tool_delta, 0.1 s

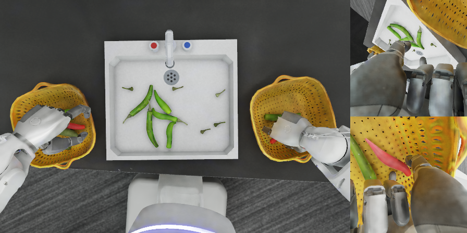R 316 831 -76, 25 96 -12, 68 -26 -69, 36, tips -48 -71 198, -45 -114 196, -24 -75 101, -4 -76 95, 16 -83 86. L -242 696 -35, 37 93 -4, 11 0 99, 36, tips -47 71 200, -45 114 199, -21 73 101, -1 75 98, 17 80 87. Camera 856, -1 100 -2, 100 1 0

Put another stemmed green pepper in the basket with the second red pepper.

R499499484502498502503t500499500i500501500r500500500 L500500500500500500502t500501500
